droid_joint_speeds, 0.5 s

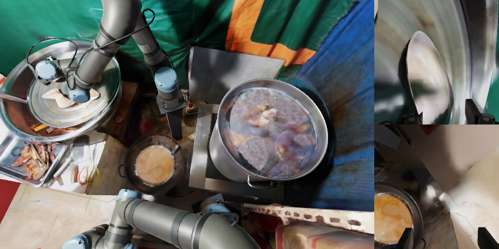R joints 240 -88 127 -130 -92 -146, -428 -242 832, 1 0 -100, -90 -43 -1, 76. L joints 91 -102 -120 -36 46 -21, -524 648 905, -18 69 -70, -23 66 72, 50. Camera -84 -218 1749, 12 34 -93, 94 -33 0

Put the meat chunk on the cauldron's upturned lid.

[0.00, 0.00, 0.00, 0.00, 0.00, 0.00, 0.13, -0.01, 0.06, 0.05, -0.20, 0.27, 0.05, 0.36]
